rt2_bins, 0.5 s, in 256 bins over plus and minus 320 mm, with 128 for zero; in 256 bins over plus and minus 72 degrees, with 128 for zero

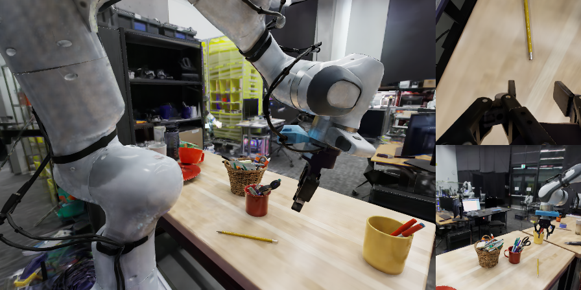R 362 -163 141, -15 24 -96, 90 43 -3, 44. Camera -101 -386 409, 65 72 -24, 75 -67 0

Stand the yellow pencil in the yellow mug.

0 122 134 125 140 135 134 120
